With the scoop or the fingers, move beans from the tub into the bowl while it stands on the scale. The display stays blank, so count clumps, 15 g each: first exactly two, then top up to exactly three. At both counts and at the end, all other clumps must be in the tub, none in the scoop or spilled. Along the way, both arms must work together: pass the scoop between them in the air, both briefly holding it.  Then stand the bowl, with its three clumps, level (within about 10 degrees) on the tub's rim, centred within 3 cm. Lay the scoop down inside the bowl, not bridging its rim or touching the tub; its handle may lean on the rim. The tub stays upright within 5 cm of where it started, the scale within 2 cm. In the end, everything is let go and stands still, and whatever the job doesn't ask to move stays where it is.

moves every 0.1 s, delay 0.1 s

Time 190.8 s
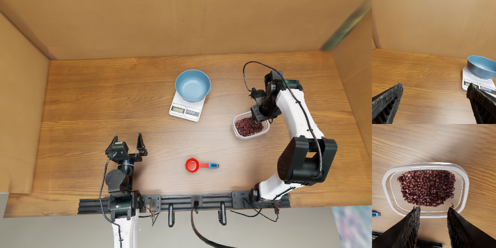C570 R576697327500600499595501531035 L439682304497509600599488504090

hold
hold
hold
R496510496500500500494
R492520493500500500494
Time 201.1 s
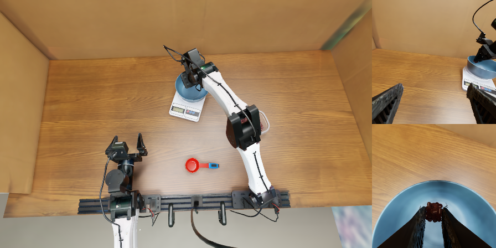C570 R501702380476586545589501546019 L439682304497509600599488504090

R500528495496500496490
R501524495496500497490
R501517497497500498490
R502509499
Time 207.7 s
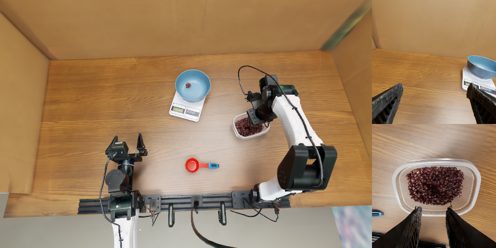C570 R572697323500600501595500531031 L439682304497509600599488504090

R505504492
R503504493
R503503494
R503503494
R503503494
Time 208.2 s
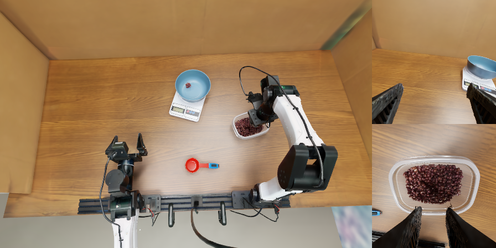C570 R573697323500600500595500531031 L439682304497509600599488504090

R502502495
R502501497
hold
hold
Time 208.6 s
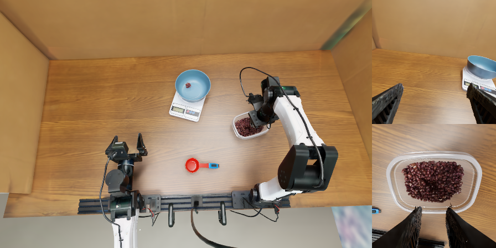C570 R574698322500600499595500532031 L439682304497509600599488504090

hold
hold
R502513503
R505525507
R507535509
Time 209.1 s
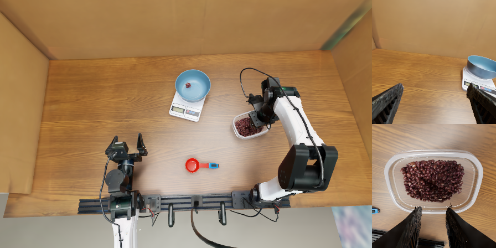C570 R574700322500600501595499532031 L439682304497509600599488504090

R506539507
R504536503496500501500
R502531501496500501500
R501527501
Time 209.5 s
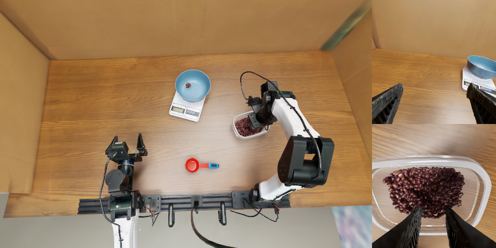C570 R576709324500600501595499531031 L439682304497509600599488504090

R500526500
R499523499
R499520499
R499518500
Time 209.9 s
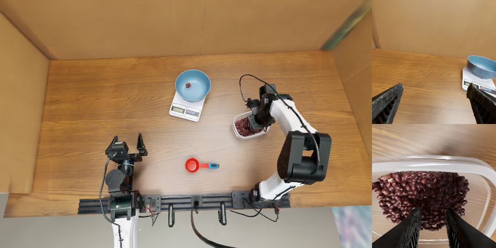C570 R576714324500600501595499532031 L439682304497509600599488504090

R499518500
R499519500
R499520499
R499518498
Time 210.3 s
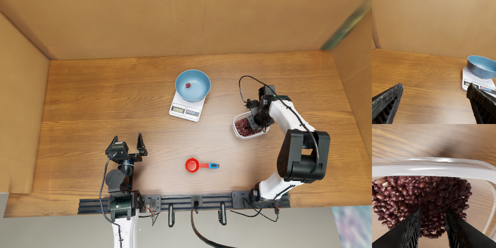C570 R576716325500600501595499532031 L439682304497509600599488504090

R499516497497500501500
R499515497497500501500
R499514497497500501500
R499513497496500501500
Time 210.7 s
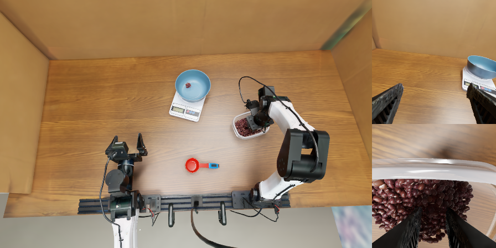C570 R576717325500600502595499532031 L439682304497509600599488504090

R499513497496500501500
R499512497496500501500
R499512497496500501500
R499512497497500501500
R499512497496500501500
R499512497496500501479
R499512497496500501479
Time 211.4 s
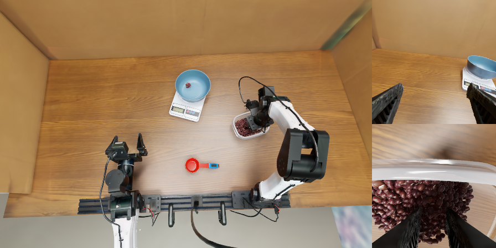C570 R577717325501600502595498532020 L439682304497509600599488504090

R498512496496501501489
R498511497497501501492
R498511497497501501492
R498511497497501501492
R498511497497501501490
R498511497497501501490
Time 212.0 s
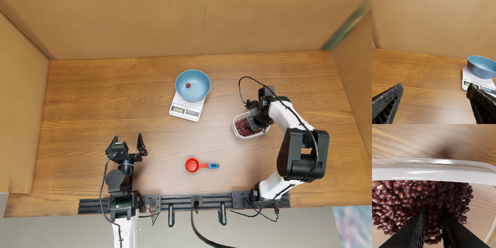C570 R577717325501600502595499532018 L439682304497509600599488504090

R498511497497501501490
R498511497497501501490
R498511497497501501490
R498511497497501501490
R498511497497501501490
R498511497497501501490
R498511497497501501490
R498501498497501501490
R499491499497501501490
R499482502
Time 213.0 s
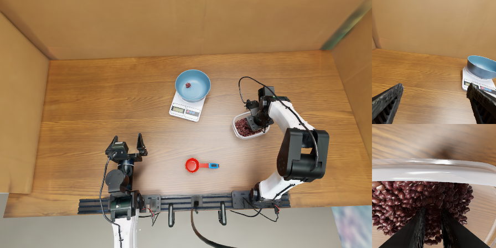C570 R577717324501600500595499532018 L439682304497509600599488504090

R500474508
R501464513
R501457515504500500490
R501452516506500500490
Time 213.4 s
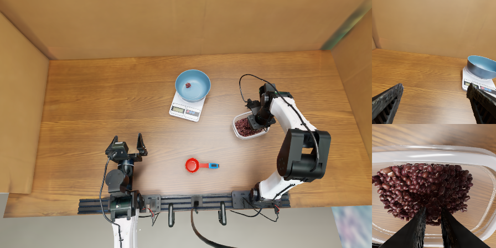C570 R577710322500600493595502532018 L439682304497509600599488504090

R501448516507500500490
R501446515508500500490
R501446515509500500490
R500460514509500500490
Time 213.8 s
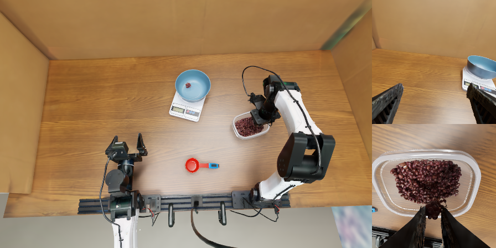C570 R577698323500600492595502531018 L439682304497509600599488504090

R500473512508500500490
R500481509507500500490
R500483508506500500490
R500483508506500500490
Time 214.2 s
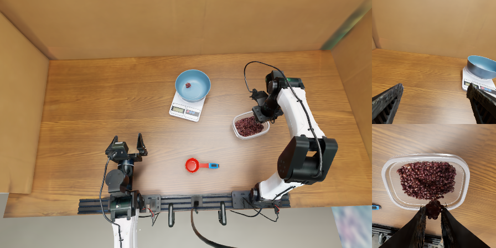C570 R577695324500600494595502531018 L439682304497509600599488504090

R500483508506500500490
R500486507506500500490
R500490504504500500490
R499496502
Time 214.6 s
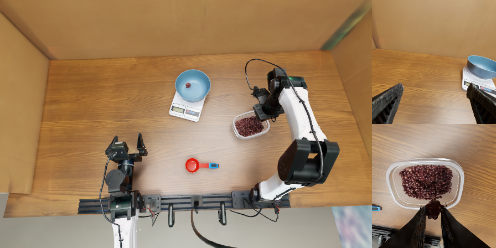C570 R577691326501600499595500531018 L439682304497509600599488504090

hold
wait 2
R488500508502499501490
R478499517505498501490
R468498523506498502490
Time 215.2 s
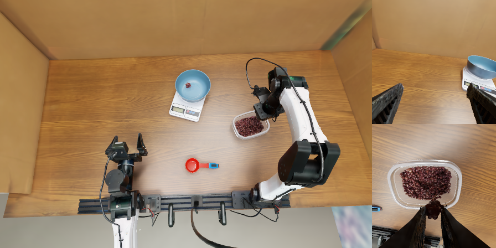C570 R576690327501600501595499532018 L439682304497509600599488504090

R462500526507498503490
R461504526506499503490
R461508525504500503490
R461509525503500503490
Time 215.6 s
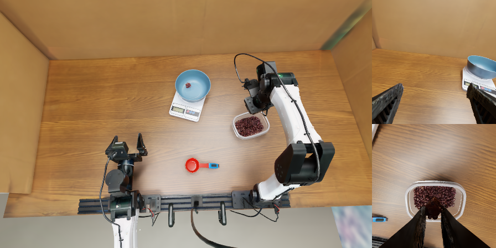C570 R565687336499599513593496536018 L439682304497509600599488504090

R461509526504500504490
R461508526504500504490
R461508525504499503490
R460509525504499503490
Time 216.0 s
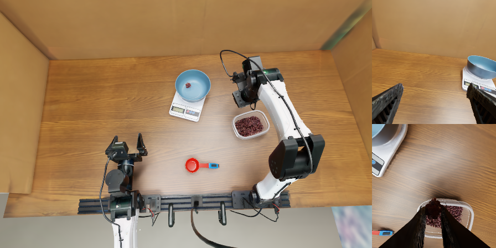C570 R553687344496598521592496538018 L439682304497509600599488504090

R461510525504499503490
R462510525504499502490
R462510525504499502490
R462510526504499502490
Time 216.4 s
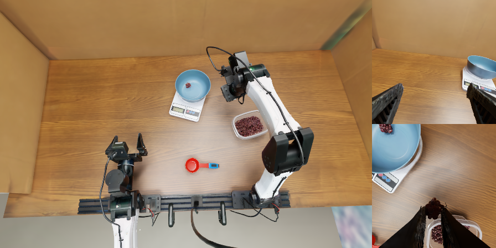C570 R542686353492595529591495541018 L439682304497509600599488504090

R462511526505500502490
R462512526505500501490
R462512524504500501490
R464512525504500500490
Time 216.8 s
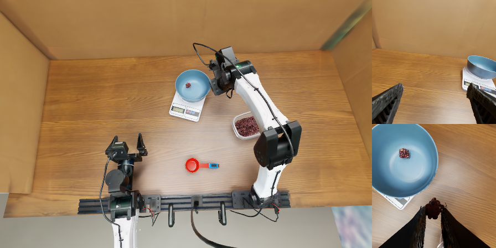C570 R529685361487592536590496543018 L439682304497509600599488504090

R465512526505500500490
R464512527506499500490
R464513526505499499490
R464516526505499499490
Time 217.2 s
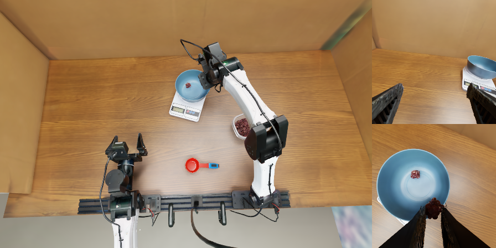C570 R518684369484589543589494545018 L439682304497509600599488504090

R464519526506499499490
R472531523503500498490
R479542519500501497490
R488539512498502496490
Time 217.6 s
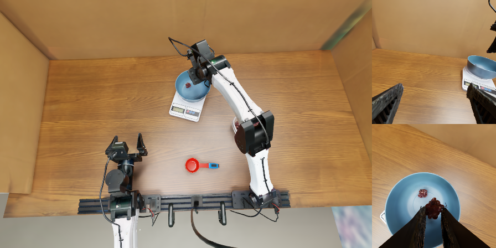C570 R509687377482585549588492547018 L439682304497509600599488504090

R493541508498502496490
R494537507499502496490
R494538506498502496490
R496542500495502495490
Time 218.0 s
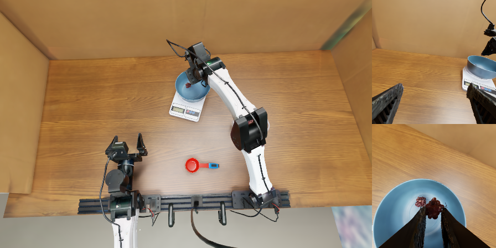C570 R508692380483585550588490546018 L439682304497509600599488504090

R496542500495501496490
R495535501497501497490
R495532501498501497490
R497535499496501496490
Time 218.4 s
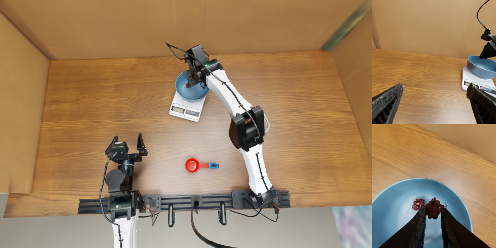C570 R507696382484585550588490546018 L439682304497509600599488504090

R497539497495501495490
R497539497495501495490
R497536498496501496490
R496531498497501497490
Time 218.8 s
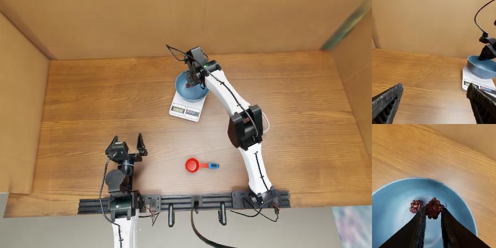C570 R508700382485586549588489546018 L439682304497509600599488504090

R496528498497501497490
R497528496496501496490
R497528495496501496490
R497527496496501497490
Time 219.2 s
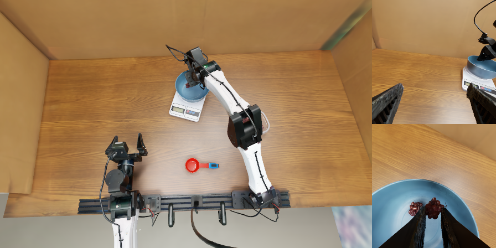C570 R507701383486586549588489545018 L439682304497509600599488504090

R497525496497501497490
R497522496497500497490
R499515497
R501508498
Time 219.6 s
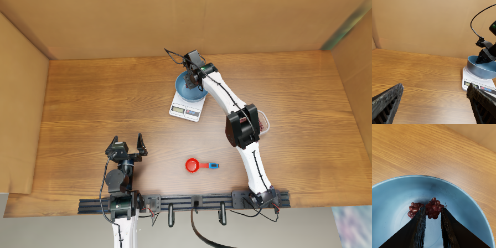C570 R506706382488587547588488546018 L439682304497509600599488504090

R502504499
R501503499
R501503499
R501502499
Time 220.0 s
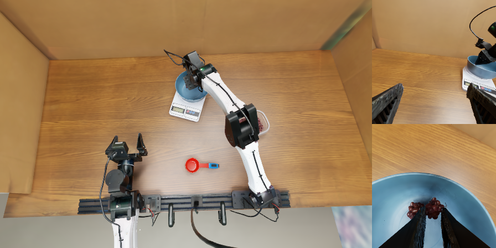C570 R506707382488587547588487546018 L439682304497509600599488504090

hold
hold
hold
hold
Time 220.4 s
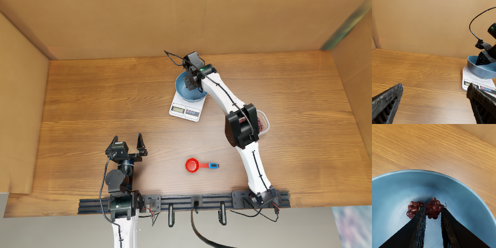C570 R506708381489588547588487546018 L439682304497509600599488504090

hold
R500499500500500501527
R500499500500500501527
R500499500500500500518
hold
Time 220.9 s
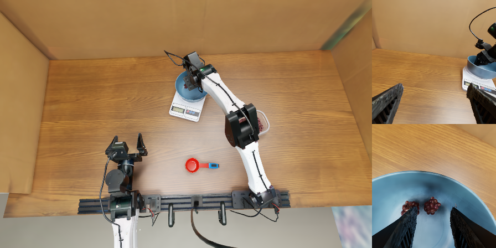C570 R506708382488588547588487546044 L439682304497509600599488504090

R500498500
hold
R500485496500500502500
R501472492
